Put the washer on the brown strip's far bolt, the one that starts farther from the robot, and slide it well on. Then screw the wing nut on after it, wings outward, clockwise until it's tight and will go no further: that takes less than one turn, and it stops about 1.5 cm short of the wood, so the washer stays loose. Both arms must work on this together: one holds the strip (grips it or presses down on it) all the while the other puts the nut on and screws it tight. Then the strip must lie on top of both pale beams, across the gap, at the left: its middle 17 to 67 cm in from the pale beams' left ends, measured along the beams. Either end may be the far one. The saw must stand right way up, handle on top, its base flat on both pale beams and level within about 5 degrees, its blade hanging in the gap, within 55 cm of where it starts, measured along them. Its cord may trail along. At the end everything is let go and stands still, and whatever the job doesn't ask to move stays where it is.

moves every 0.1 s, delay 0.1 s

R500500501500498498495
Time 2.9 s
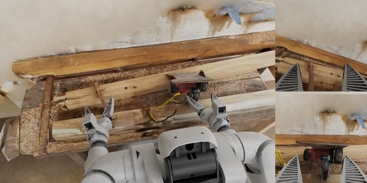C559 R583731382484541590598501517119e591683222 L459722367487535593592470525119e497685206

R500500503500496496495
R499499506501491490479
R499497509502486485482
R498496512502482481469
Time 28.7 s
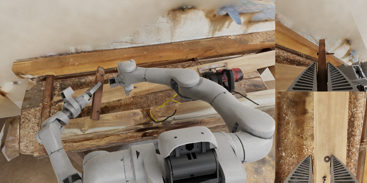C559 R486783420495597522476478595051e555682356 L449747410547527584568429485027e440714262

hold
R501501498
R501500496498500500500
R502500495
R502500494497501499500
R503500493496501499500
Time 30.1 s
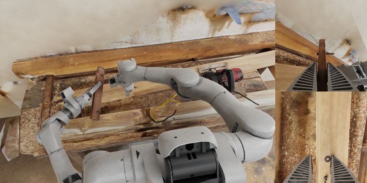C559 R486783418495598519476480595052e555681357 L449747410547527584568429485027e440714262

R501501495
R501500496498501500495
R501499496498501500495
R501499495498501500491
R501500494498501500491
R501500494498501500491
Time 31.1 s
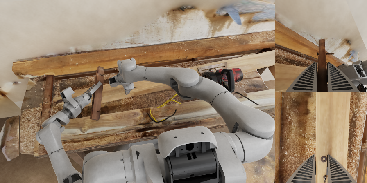C559 R486783419495598519476481595029e555681357 L449747410547527584568429485027e440714262

R501499495498501500491
R501500495498501500491
R501500495498501500491
R500500495498501500492
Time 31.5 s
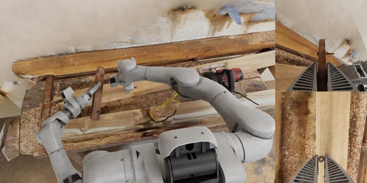C559 R486782418495598519476481595017e555681357 L449747410547527584568429485027e440714262

R500500495498501500493
R500500496498501500495
R500500496499501500495
R500500496499500500506
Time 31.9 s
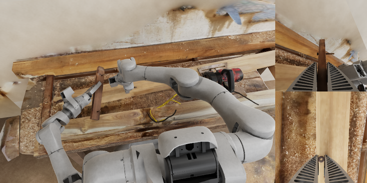C559 R486782418496598518476481595016e555681357 L449747410547527584568429485027e440714262

R500500497
R501500497
R501500497
R500500497
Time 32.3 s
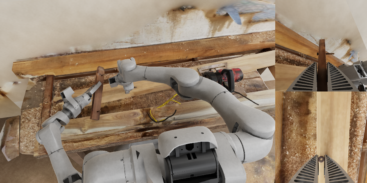C559 R486782418496598518476481595016e555681357 L449747410547527584568429485027e440714262

R500500497
R500496498
R500491499 L501500500
R500478503 L502500500
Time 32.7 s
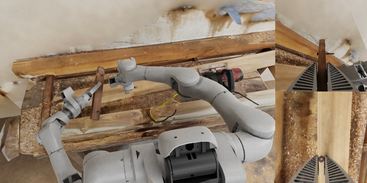C559 R486782417495598517475482595016e555680357 L449747410547527584568429485027e440714262

R500468507 L502500500
R500467508502499503500 L504500500
R499469507503497506500 L505500500
R503474507504497507500 L506501500
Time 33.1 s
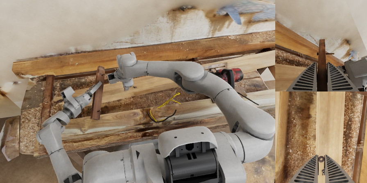C559 R485772418493598518474481595016e560676362 L450746410547527584568429485027e440715262

R503476508504496508500 L507502500
R504477506505495509500 L508502500
R504476506505495509500 L509502501
R504476505505495509500 L509502500
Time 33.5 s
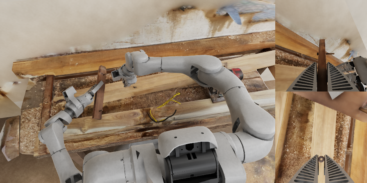C559 R485763419480595523469472591016e575674368 L452746410547527584569429485027e442715262

R503476505505494510500 L509502500
R502475504505493511500 L508502500
R503475505506493511500 L509502500e500499497
R502474506506493511500 L509502500e500499496
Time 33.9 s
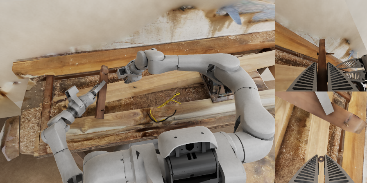C559 R485753420464590527466461586016e591674370 L455746411547527584568429485027e443716262

R502474505506493512500 L506502500
R502473506506493512500e539509488 L506501500
R503474505506493511500e537509487 L508500501
R501478502506492511500 L508500501
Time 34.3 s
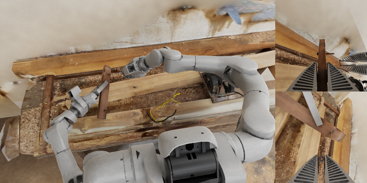C559 R485742422447580529465448578016e607676367 L458746411547527584568429485027e444716261

R499478502506492512500 L508500501
R493482501506492512500 L508501501
R489487499507492512500 L508501501
R487492497505494510500 L507501500
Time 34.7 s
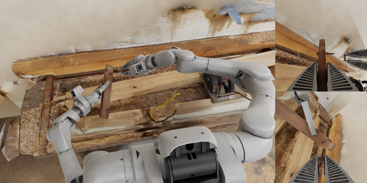C559 R481733421430565528466435568016e617679362 L462746412547527584568429485027e445717261

R489496498504496507500 L506501500
R492497500503497505500 L504501500
R495498501502498503500 L503501500
R498499502 L501502500
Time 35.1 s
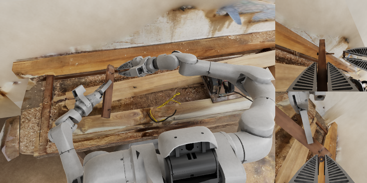C559 R478732420424559526468430564016e619682360 L463746412547527584568429485027e446718261

R499498502 L501502499
R500498502 L500502499
R500498502 L500502499
R500498502
R499499501
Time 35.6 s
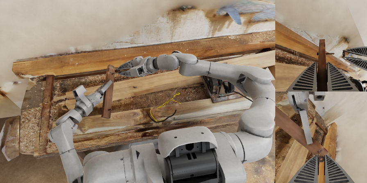C559 R478732421424559527468430563016e619682360 L463746412547527584568428485027e447718261

R500499501
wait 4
R498502501
R495504501
R491508501
R489511500
R491512498
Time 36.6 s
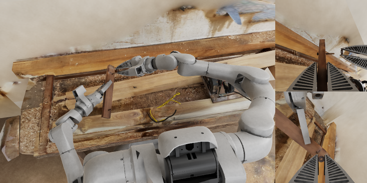C559 R476733422423558527469429563016e618683360 L463746412547527584568429485027e447718261

R492510497
R495508498
R496507498
R498505499
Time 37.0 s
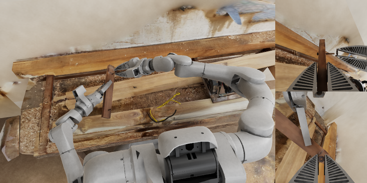C559 R473736422423558527468429563016e615684360 L463746412547527584568429485027e447718261

R498504498
R499503498
R500503498
R500503499
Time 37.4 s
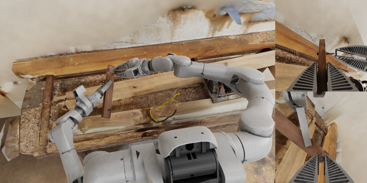C559 R472736422423558527468429563016e615685360 L463746412547527584568429485027e447718261

R500503499
R500502499
hold
hold
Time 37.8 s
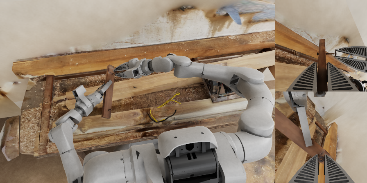C559 R472737421423558527468429563016e614685360 L463746412547527584568429485027e447718261

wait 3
R500501500
R499502500
R498503501
R497504501
R497503501
R496503500
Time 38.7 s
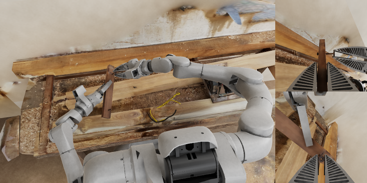C559 R472738422424559527468429563016e614685360 L463746412547527584568429485027e447718261

R496503500
R496503500
R497502500
R497502500
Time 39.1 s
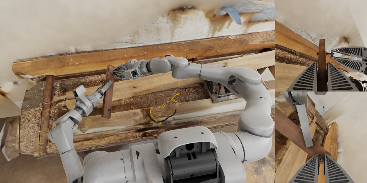C559 R470739422424559527468429563016e612686360 L463746412547527584568429485027e447718261

R497502500
R498502500
R498502500
R498502500
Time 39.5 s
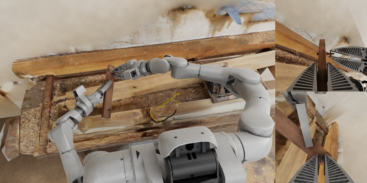C559 R470740422424559527468429563016e611686361 L463746412547527584568429485027e447718261

R498501500
hold
hold
hold
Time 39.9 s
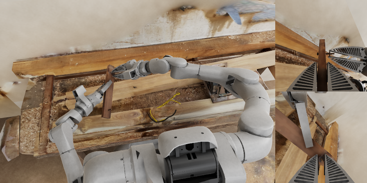C559 R469741422424559527468429563016e611686361 L463746412547527584568429485027e447718261

hold
R498501500
R497502500
R497503500
R498503500
R499502500500500500522
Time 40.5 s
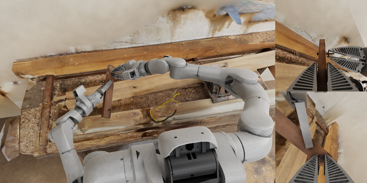C559 R468742422423558527468429563016e610687361 L463746412547527584568429485027e447718261

R499500500500500500522
R499500500500500500514
hold
hold
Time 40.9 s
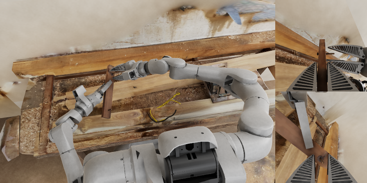C559 R468742422423558527468429563036e610687361 L463746412547527584568429485027e447718261

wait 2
R504496499
R507493498
R518485498500499499500
R527479499500499497500
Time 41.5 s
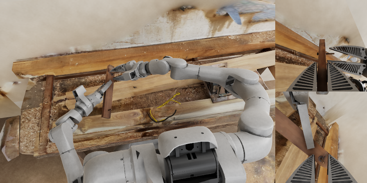C559 R470741421423559526467429563036e611686361 L463746412547527584568429485027e447718261

R535487504504493484500
R539501508506487472500
R538505515509484468500
R533506514509482468500e467468523
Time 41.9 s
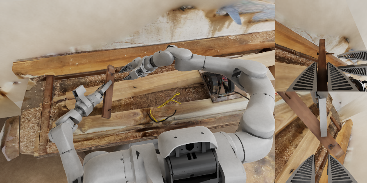C559 R485742421439577520442440554036e612676365 L463746412547527584568429485027e447718261

R527519510507480469500e456477519
R522533505504478470500
R514542502502478474500
R507544501501480478500
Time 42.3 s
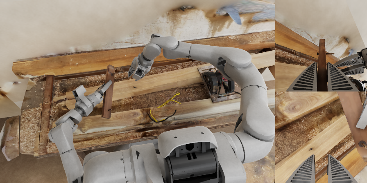C559 R497755424472595514409469529036e596668371 L463746412547527584568429485027e447718261

R503543498500484483500
R500540497499487487500
R498530496499493493500
R495519496499497498500
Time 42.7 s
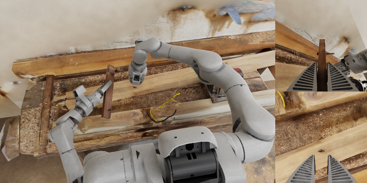C559 R500771425492599511401491510036e575671369 L463746412547527584568429485027e447718261

R497509499
R499504499
Re500496501
Re501495502
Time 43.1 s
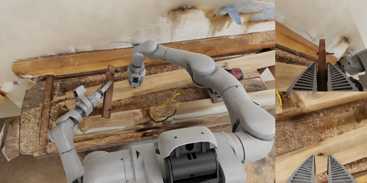C559 R499775424493599510401492508036e570673367 L463746412547527584568429485027e447718261

R497495501
R497495502
R499497502
R501498501
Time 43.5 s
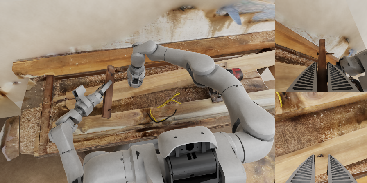C559 R499775424493599510401492508036e570673368 L463746412547527584568429485027e447718261

hold
hold
hold
hold
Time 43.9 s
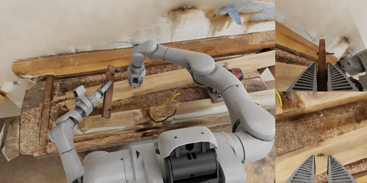C559 R499775424493599510401492508036e570672368 L463746412547527584568429485027e447718261

hold
R501508501500498500500
R503516503500496499500
R502518500500496499500
R499516496
R499511496
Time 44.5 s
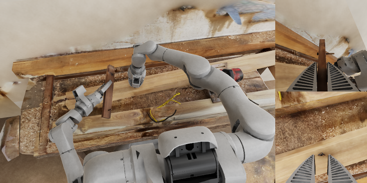C559 R499779426493599511401492506036e566675365 L463746412547527584568429485027e447718261

R500509496
R501506497
R501505497
R501504497500498499464
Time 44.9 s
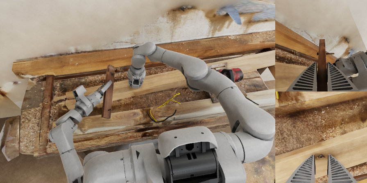C559 R499780426493599511401492506036e565676364 L463746412547527584568429485027e447718261

R501504497500498499464
R501503497500499500479
R501503497499499500479
R500500500500500500479
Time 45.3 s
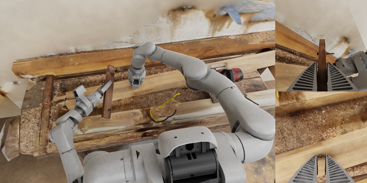C559 R499780426493599511400492505022e564676364 L463746412547527584568429485027e447718261

R500500500
hold
R501499501
R500498500
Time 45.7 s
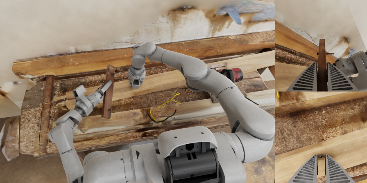C559 R499780426493599511400492505022e564676364 L463746412547527584568429485027e447718261

R500498500
hold
R500498501
R500498501
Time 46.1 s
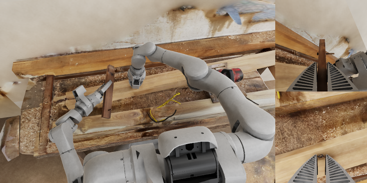C559 R499780426493599511400492505022e565676365 L463746412547527584568429485027e447718261

R500498501500500500514
R500499501500500500510
R499499500500500500509
R499500499
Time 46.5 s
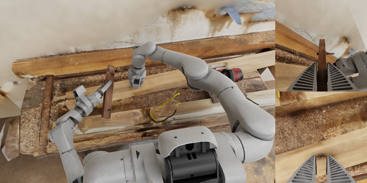C559 R500780426493599511400493505029e565675365 L463746412547527584568429485027e447718261

hold
hold
R499501498
R499503497
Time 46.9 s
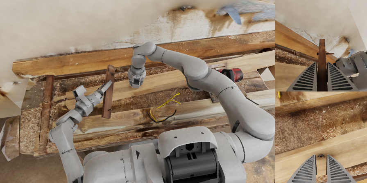C559 R499780426493599511400493505029e565675365 L463746412547527584568429485027e447718261

R500502499
R502501501
R502501502
R502501502
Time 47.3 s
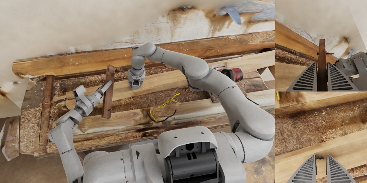C559 R499780425493599511400492504029e566675365 L463746412547527584568429485027e447718261

R501501502
hold
hold
hold
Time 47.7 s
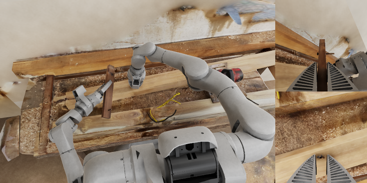C559 R499780425493599511400492505029e565675365 L463746412547527584568429485027e447718261

hold
R501502500
R502504500
R502504499
R501503499
hold
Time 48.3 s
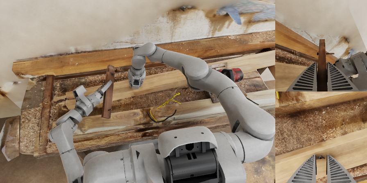C559 R499781425493599511400492505029e566676365 L463746412547527584568429485027e447718261

hold
hold
hold
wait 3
R501500500500500500471
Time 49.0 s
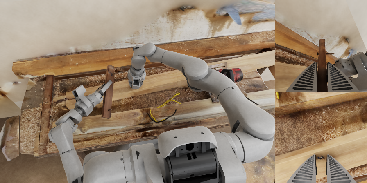C559 R499781425493599511400492505029e566676365 L463746412547527584568429485027e447718261

R501500500500500500471
R501500501500500500479
R501498501500500500479
R500498500500500500479
